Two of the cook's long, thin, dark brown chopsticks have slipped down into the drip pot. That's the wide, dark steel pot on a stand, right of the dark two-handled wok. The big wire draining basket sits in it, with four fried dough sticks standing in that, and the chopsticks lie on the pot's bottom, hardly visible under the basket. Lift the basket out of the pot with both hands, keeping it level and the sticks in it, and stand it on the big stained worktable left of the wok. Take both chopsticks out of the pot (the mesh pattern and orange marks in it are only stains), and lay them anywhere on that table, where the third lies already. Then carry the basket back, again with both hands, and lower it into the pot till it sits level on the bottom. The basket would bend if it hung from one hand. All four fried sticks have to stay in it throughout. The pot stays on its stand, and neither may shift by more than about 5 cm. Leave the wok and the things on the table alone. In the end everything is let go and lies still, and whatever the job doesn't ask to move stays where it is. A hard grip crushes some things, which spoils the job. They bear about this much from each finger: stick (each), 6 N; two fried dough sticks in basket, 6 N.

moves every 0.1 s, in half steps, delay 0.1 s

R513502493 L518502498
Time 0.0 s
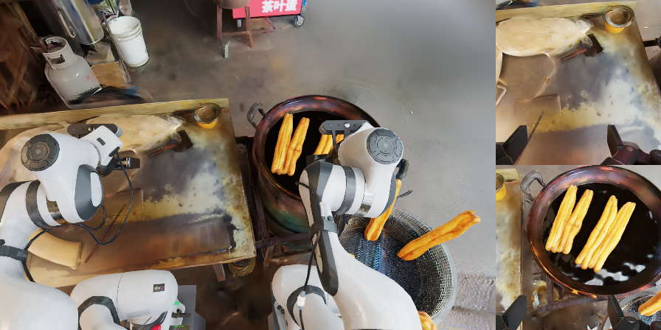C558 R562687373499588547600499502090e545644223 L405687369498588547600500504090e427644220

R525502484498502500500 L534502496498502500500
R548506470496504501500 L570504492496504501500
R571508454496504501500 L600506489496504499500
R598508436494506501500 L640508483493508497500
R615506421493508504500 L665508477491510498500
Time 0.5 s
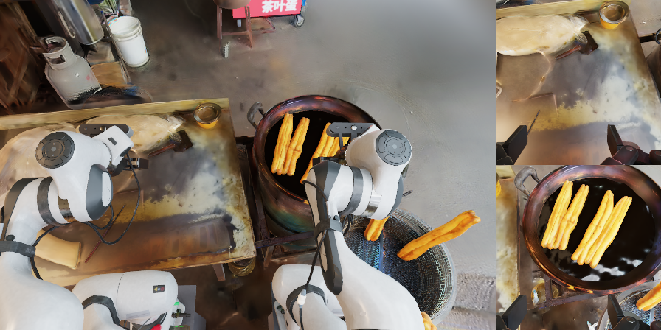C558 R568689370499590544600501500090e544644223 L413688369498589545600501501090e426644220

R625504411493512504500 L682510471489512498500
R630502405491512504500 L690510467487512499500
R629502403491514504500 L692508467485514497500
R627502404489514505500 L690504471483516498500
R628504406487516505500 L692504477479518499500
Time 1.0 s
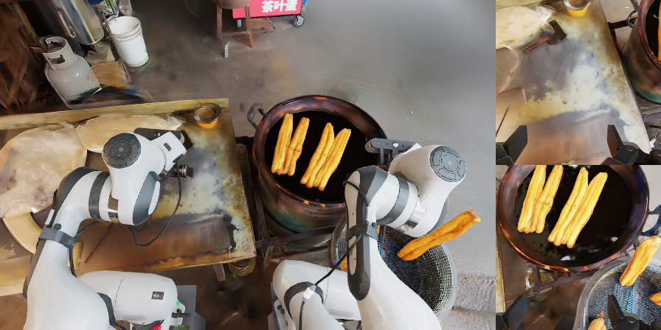C558 R591692356499592538600504491090e539645223 L446691364501592540600502492090e422643221

R631506409483516506500 L695506482477518497500
R635508412481518507460 L700510485473520498460
R640510415479518507460 L702512487471520499460
R643512417477518507460 L704512486471520499460
R642512415475518508465 L706510484471520499461
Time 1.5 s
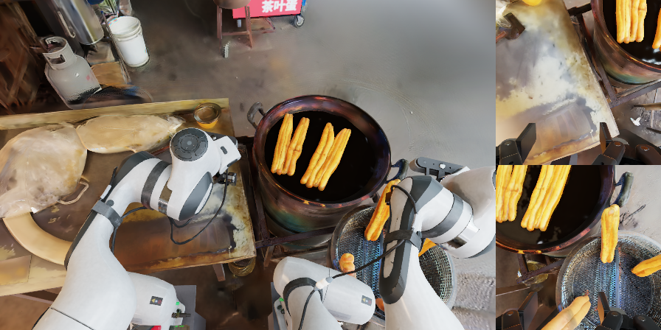C558 R614694339499595532597508479062e538642226 L479694360505595530597502478067e422633232

R644512412475518508481 L705510482471520499476
R644512412475518508489 L705508480469520499486
R643510410475518508500 L707508480470520497500
R643510410475518508500 L707508480470518497500
R641514411475516508500 L703508482471518499500
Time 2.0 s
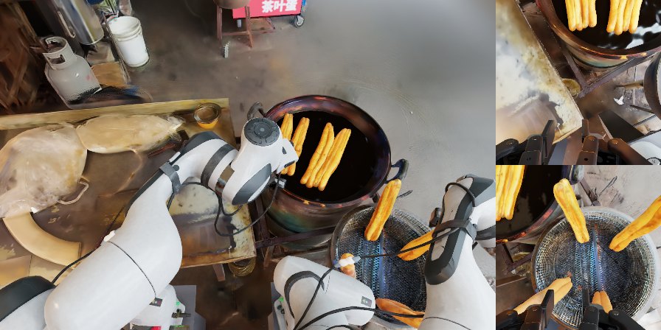C558 R639697324497598521593511465035e545632238 L515697356507598517593499464035e430622255

R642516413475516506500 L699506488474516502500
R636528416477514507500 L696506494476516504500
R633536421477512507500 L699506498478514503500
R627554429481510507500 L699520498478512501500
R621568438485510506500 L698534496479510499500
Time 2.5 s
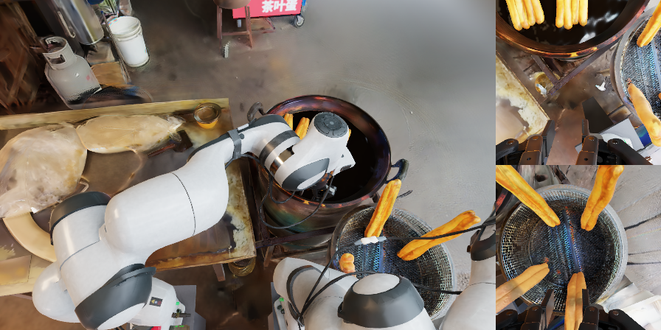C558 R663704307494599511588510454035e556623254 L550700351507600505588496453035e442620287

R611588447488508503500 L692564495482506500500
R591590458488504503500 L681588494486504501500
R574572464487502497500 L627570499490500502500
R570582465482500494500 L605588500494498501500
R567602463480500492500 L590600505
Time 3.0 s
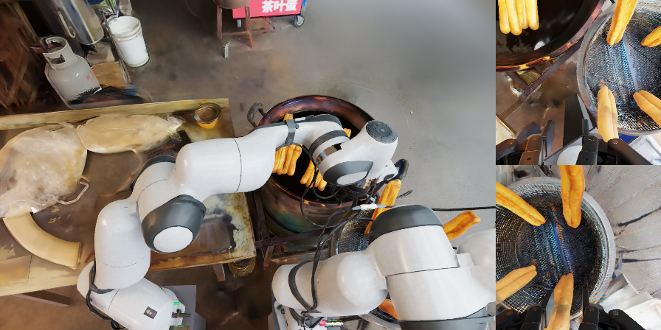C558 R677720299489599512585515450035e570620281 L581714348508600495585491448035e460635316

R552636467483500496500 L574624509
R537658466487500499500 L569650506
R523662476492500500500 L553670506
R513658487 L537680508
R509642494 L523670509
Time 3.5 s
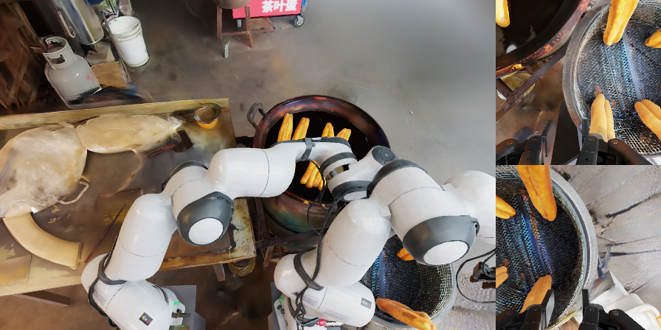C558 R684745295491600503586509449035e582629310 L592740347507600494585491448035e472648322

R506632499 L512660507
R506610499 L508630506
R506592499 L505606505
R506564499 L505570505506498501500
R506544501 L505546505506498501500
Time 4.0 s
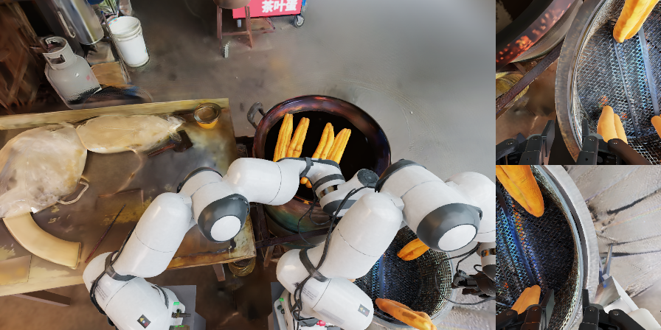C558 R685769294491600502585509449035e592638317 L593770347507599493585490449035e478660327

R507520503505498497500 L505520505506498499500
R509504504505498497500 L508502508506496499500
R509496504505498497500 L508494508506496499500
R509494504505500495500 L506494509506498499500
R509494504505500497500 L506494509506498499500
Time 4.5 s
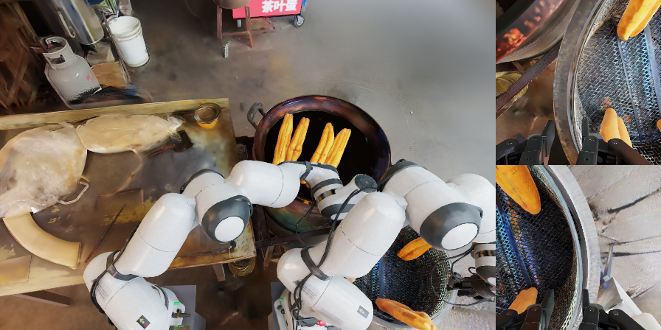C558 R684774294490600502586509449035e595641318 L593774347507599493586490449035e480662327

R507494504505500497500 L506494509506498499500
R505494505 L506494507
R505496505 L503494503
R503496505 L502496501
R501496504
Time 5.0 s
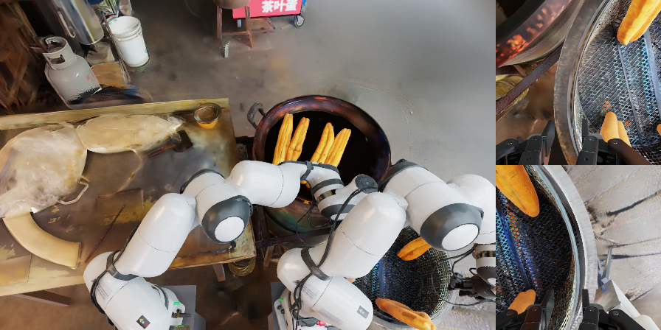C558 R685774294492600503586509449035e595641318 L594774348507600495586491450035e480662327

R499496504
R497496503
R497496503
R496498501
R496498501
R496500499
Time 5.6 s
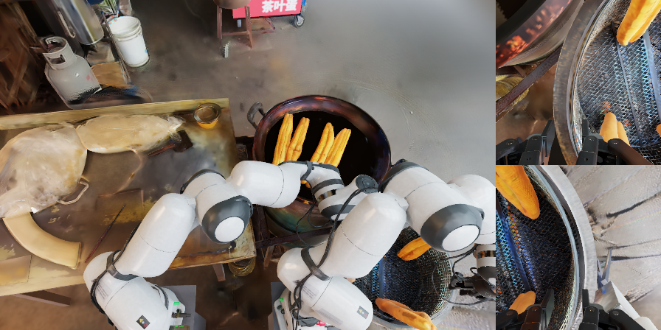C558 R686773295492600504586509450035e595640318 L594774348507600495586491450035e480662327

R496502499
R494502499
R494502499
R496502499
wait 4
R504502501 L502502501
R507506504 L505506505
R510508506 L506508507
R512512507 L511512510
R518514506 L513516511
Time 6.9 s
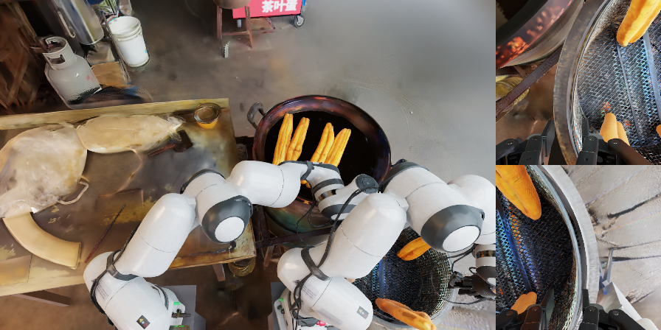C558 R685774295492600505586510450035e595640317 L594774349508600495586491450035e480663327

R519514504 L514518509
R524516505 L516524508
R526518504 L518528508
R528518504 L518528508
R525524500 L516532506
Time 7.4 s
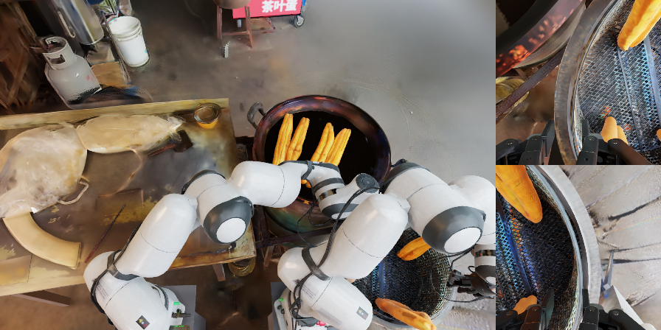C558 R686775297492599506586510450035e596641317 L595774350508600496586491450035e481664327

R524528498 L516532506
R524530496 L514532505
R523534494 L511532504
R521538493 L511532502
R520536491 L509530502
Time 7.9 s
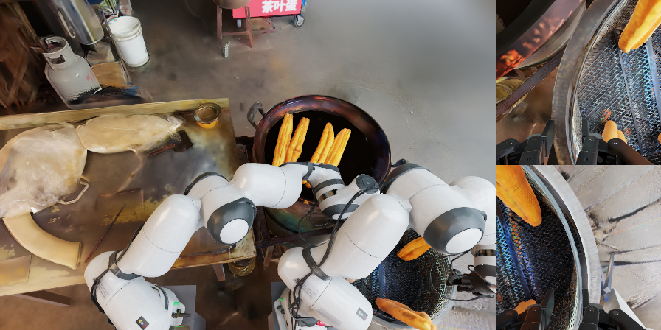C558 R687776298492599507586510450035e597641317 L596777351508600496587491451035e482666327

R520538491 L509532502
R520538491 L511534502
R520532491 L511530502
R519532491 L513530501
R519534493 L513530501
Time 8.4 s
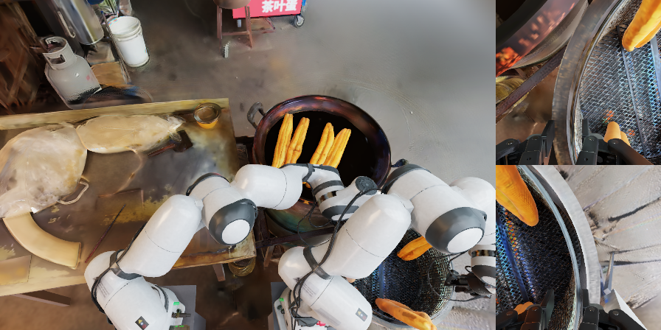C558 R687779298492599506586510450035e598643318 L595780351507600496587492451035e483668327

R519536493 L513532503
R519536493 L515534503
R519538491 L515534503
R519538491 L515534503
R519538491 L515534503
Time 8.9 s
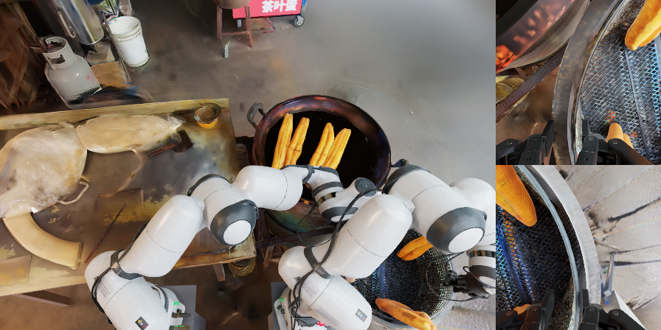C558 R687782298492599506586510450035e599644318 L595783351506600496587493451035e483669328

R519538491 L515534503
R517538492 L515534503
R517540492 L515540501
R500500500500500500500 L500500500500500500500
hold
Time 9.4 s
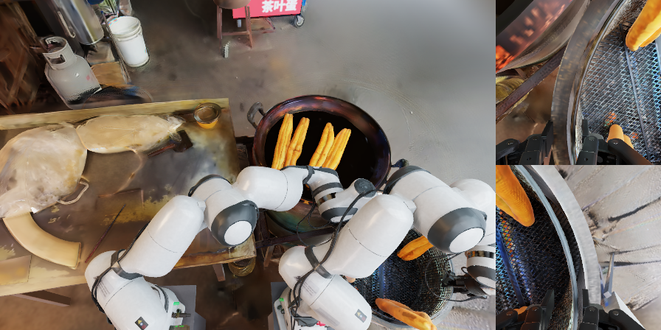C558 R687784298492600506586510450035e600646318 L595784351506600496587493451035e484670328

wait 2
R500500498 L500498500
R498498499 L500496500
R498498499500500500465 L500496500500500500465
R498498499500500500465 L500498500500500500465
R498498499498500500468 L500500498500500500465
R498498499498500500485 L500500498500500500480
R498498500498500500492 L497502497498500500492
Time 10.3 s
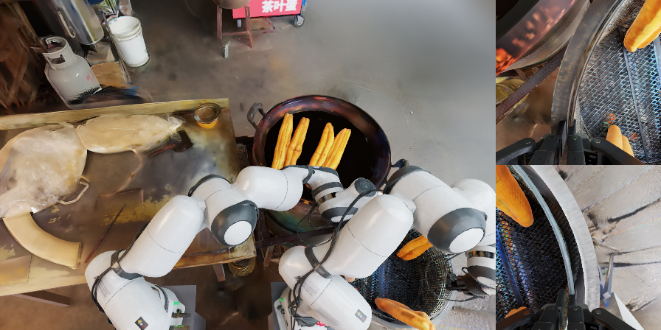C558 R687784298493600507586510450008e600645318 L596783352507600496587493451007e484670327

R498498500498502500492 L497502497498502500492
R498498500498502500492 L497502497498502500492
L499502496
L499500496
L499500494
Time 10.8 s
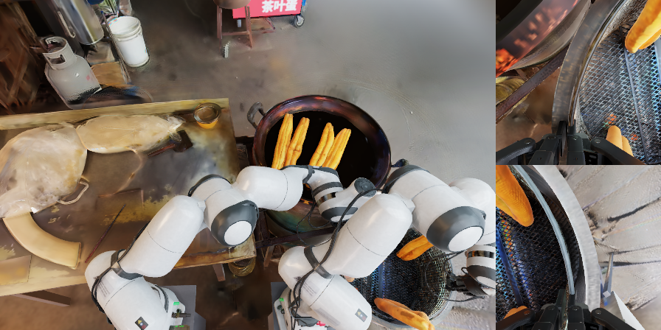C558 R687783298493600506586509450008e600645319 L595783352506600496587493452008e484670327

L499500494
L499500494
L499500494
L499500494
L499500494
L499500494
L499500494
L501500494
R502502501 L501500494
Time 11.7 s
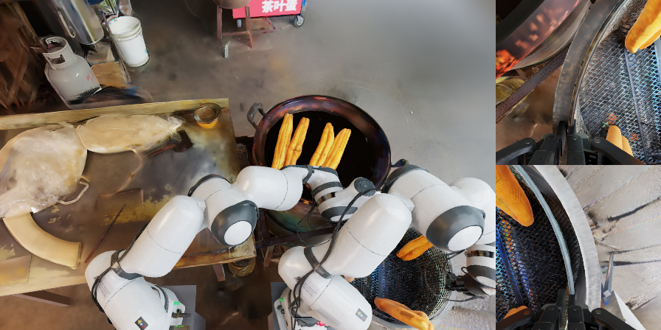C558 R687783298493600506586509450008e599645319 L595783352506600496587492451007e484670327

R503502503 L501500494
R503490503 L501488494
R503476503 L501476494
R503450503 L501448494
R505424503 L501422494
R505386505 L501382496
R506356507 L501352498
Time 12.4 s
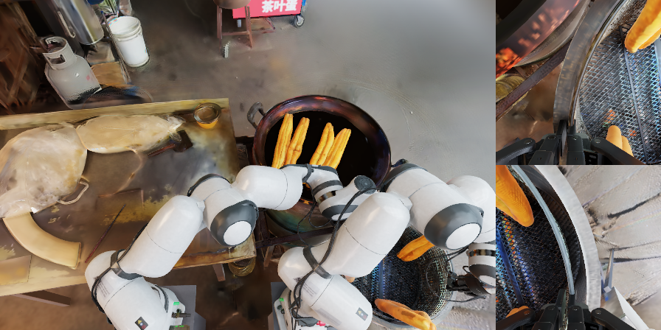C558 R686780297491600504585509449008e598644319 L595780351506600494587492451007e483668327

R506334507505498497492 L502328501
R502324508507498496492 L500320502
R500324508507498496492 L499320504
R500326508507498496492 L499324504
R502328508505498497492 L501328506
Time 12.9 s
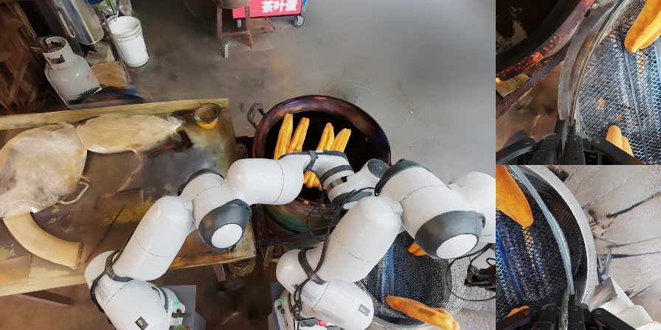C558 R687754297491599504585510448008e588633312 L595754351506600495587493452008e479656323

R504330509505498497492 L503332505
R506330509505498495492 L506334507
R508330508505498495492 L508336506
R508342508504496493492 L508350506
R510356508504496493492 L510364506
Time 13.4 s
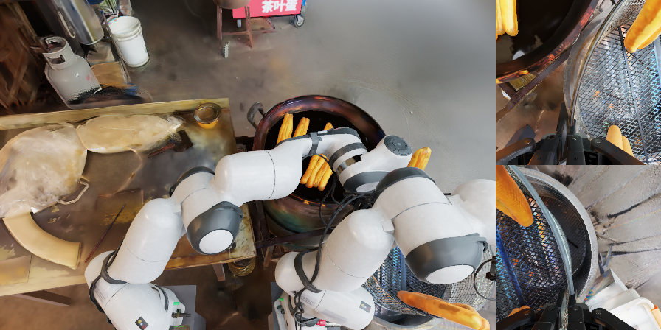C558 R686727297489599504585511448008e579624301 L594726351505600495587493451008e476649318

R510382508504496493492 L510392506
R512402507504496493492 L510414506
R512430507503496493492 L509442504
R510450508503496493492 L510464506
R510464508503496493492 L510476506
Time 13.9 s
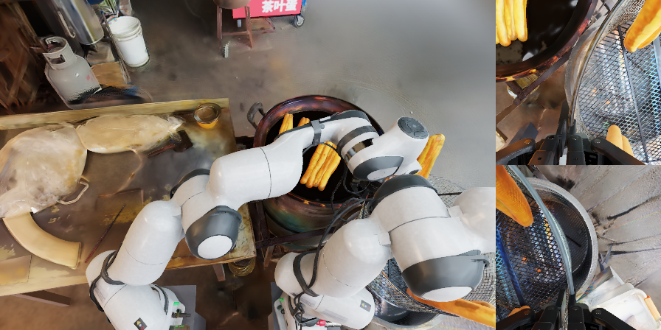C558 R686713297489599505585512448008e575622295 L594711351505600496587494451008e477648316

R510468508503496493492 L510482506
R510468508503496493492 L510482506
R510468508503496493492 L510482506
R510470508503496493492 L510484508
R508476506503498493492 L510488508
R505484505 L508492506
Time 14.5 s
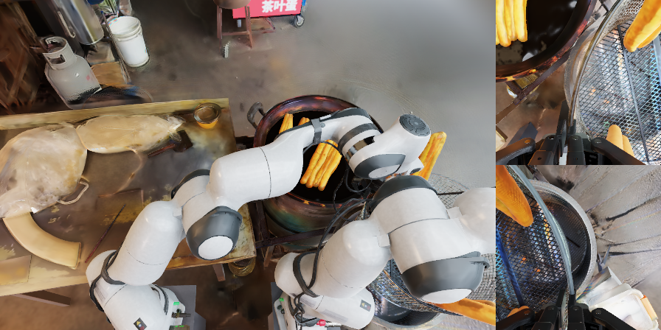C558 R687710298491599505585511449008e574622294 L595709351506600496587493451008e477648316

R503494503 L503498503
R503502503
R503506503 L500504500
R500508502
R500508502
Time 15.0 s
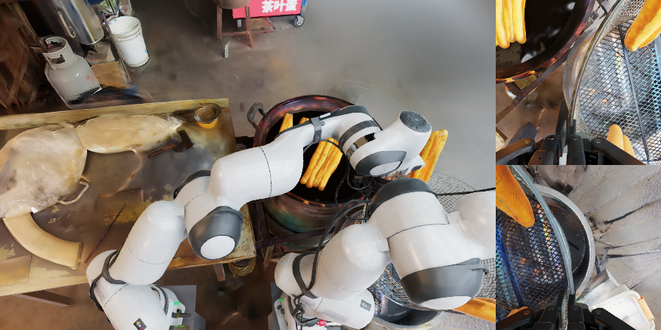C558 R687707298493600506586510450008e573621292 L595708351506600495586492450008e478649316

R500508500
R500508500
R500508500
R500508498
R500506498
R495506512 L495498512
R490506525 L489498523
R479506550500498502493 L478498544502496500492
R472504570 L467496561
R457502595500496500493 L452496583502494500492
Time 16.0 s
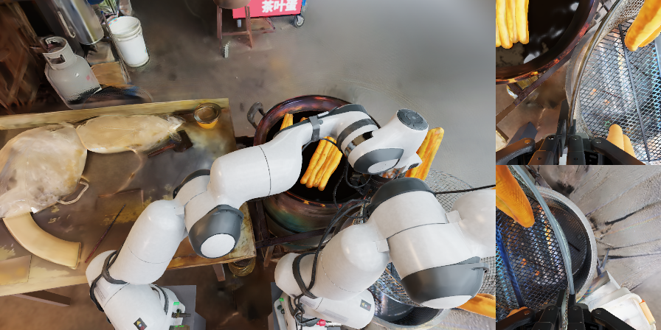C558 R686708302492600506586510451008e573621292 L594709354506600495587492451008e477650318

R446502609 L439496597502494500492
R428502630500494500492 L419496610502492500492
R416504641500490502492 L402496616502490500492
R401504645502488501492 L385494614502488500492
R391506645502488501492 L372492609504488499492
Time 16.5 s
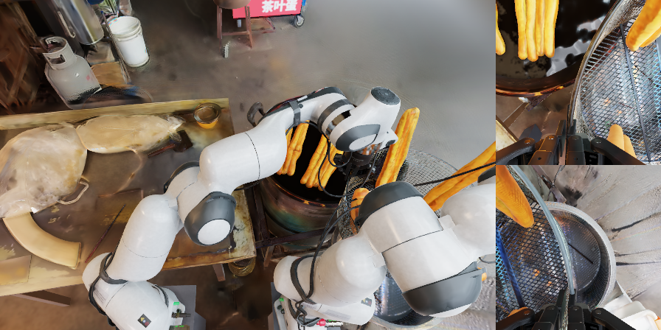C558 R677708326493600505588509453008e568619289 L583709374506600495589493455008e472649323

R379506640502486501492 L361494597504486499492
R371506633502484501492 L350494587504486499492
R363508623503484503492 L340494571504484499492
R355510615503482503492 L331494561504484499492
R346512604501482504492 L321496545503482497492
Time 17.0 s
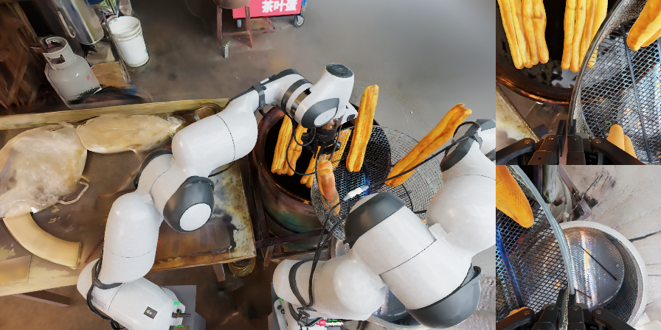C558 R656707354493600505592508461008e563618284 L558709395506600495592493463008e458641326

R340514598501482504492 L315498534503482497492
R332514587501480504492 L307500519503480497492
R327516578501480504492 L303498510506480499492
R323516567501480504493 L301498494506480499492
R322516557501480504493 L299498484506480499492
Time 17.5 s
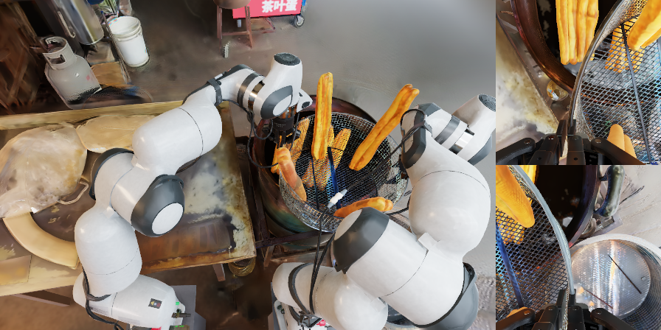C558 R628708373492600504595508471008e559618279 L526710404506600495596493472008e443629318

R320514547500480502493 L300498473505478497492
R319514541500480502493 L301498465505478497492
R320514539500480502493 L302498461507478496492
R320516537501480504493 L304496460507478494492
R320518539499480504493 L305496460507478494492
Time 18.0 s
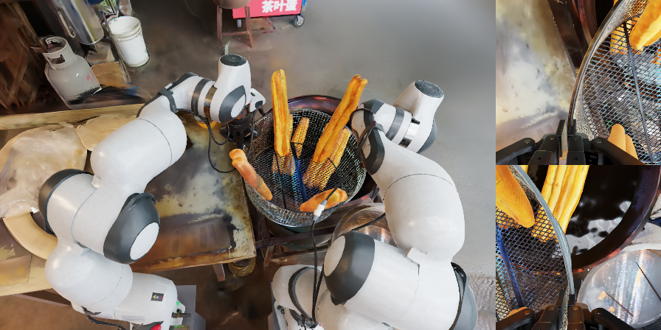C558 R595708384493600503598507482008e555618273 L491711403505600495599494484008e433620301

R318520539499480506493 L306494462507478494492
R317520544499480506493 L306492464509478496492
R317520544499480506493 L307492466509478496492
R317520544497482507493 L311492465509480494492
R320520545497482507493 L313492466509480494492
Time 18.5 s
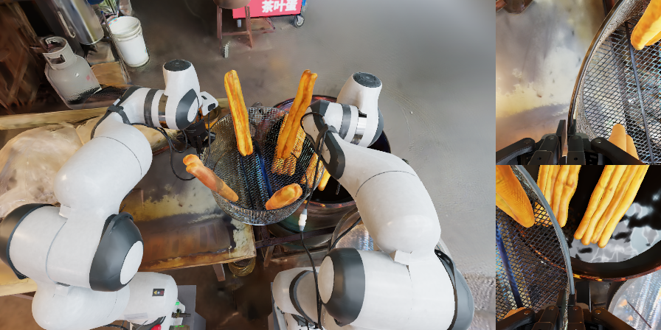C558 R562708391494600503600506495008e554618272 L456711398505600495600495495008e428617287

R320522549496484507493 L316492468509480494492
R319526553496484507493 L318492469509478496492
R321526559494484508493 L319492473509480496492
R317528562492484508493 L317492476510480498492
R315530562491486506493 L315494476508482500492
